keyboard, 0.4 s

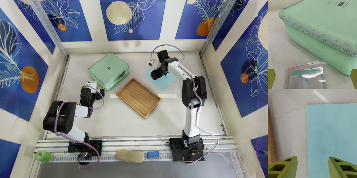R 142 871 620, -25 91 32, 78 0 63, 37. L -288 885 526, 2 41 91, 99 9 -6, 93. Camera 965, -2 86 50, 100 2 0

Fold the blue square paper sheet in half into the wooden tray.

R> x1
